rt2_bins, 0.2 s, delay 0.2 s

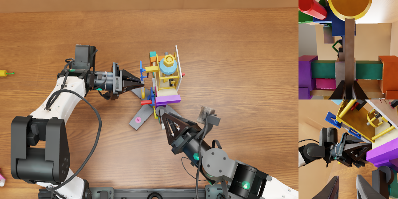R 201 -21 267, 79 59 -16, 24 -54 -81, 21. L 337 56 184, 2 -97 -26, 100 2 3, 9. Camera 21 36 913, 34 -1 -94, -2 -100 0

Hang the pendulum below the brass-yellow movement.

0 128 128 128 128 128 128 199 128 128 128 128 128 128 255
